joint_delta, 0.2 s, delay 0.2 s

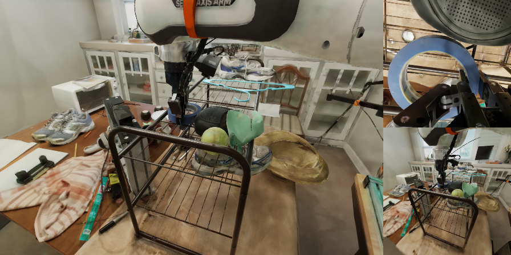R joints 65 64 -88 -85 64 90 -39, 665 140 336, 0 0 -100, -33 94 0, 18. Camera 378 535 602, 46 -72 -52, -85 -53 -1

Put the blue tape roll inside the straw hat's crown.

R522433419530442410490482
